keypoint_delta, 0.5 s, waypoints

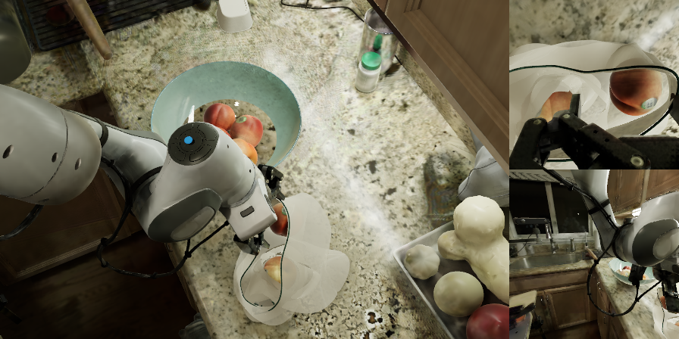R 31 995 496, 34 93 12, 31 -23 92, 88. Camera 1067, 0 85 52, 100 0 0

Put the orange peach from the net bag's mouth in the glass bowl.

R529542525498501505497499504
